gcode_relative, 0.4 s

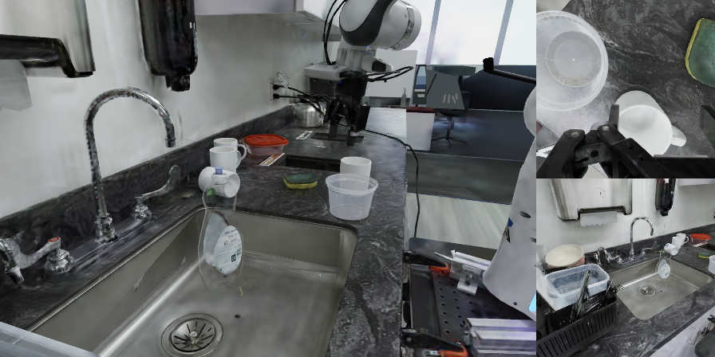R 381 -225 291, 9 5 -99, 69 -73 3, 69. Camera 263 647 487, 32 -89 -33, -94 -34 0

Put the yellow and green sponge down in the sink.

G91 G1 X59.2 Y-21.3 Z-48.8 A2.2 B-2.3 C-8.0 S83.6
